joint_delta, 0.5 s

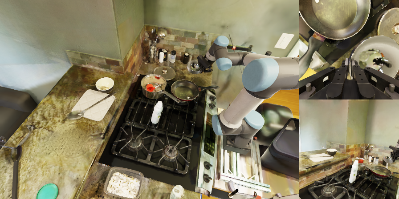R joints -250 -97 127 -133 -81 -122, 309 -359 191, 22 -16 -96, 77 -58 27, 4. Camera 393 680 1025, 18 -62 -76, -96 -28 0

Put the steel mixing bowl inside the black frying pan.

R626406614470485562496
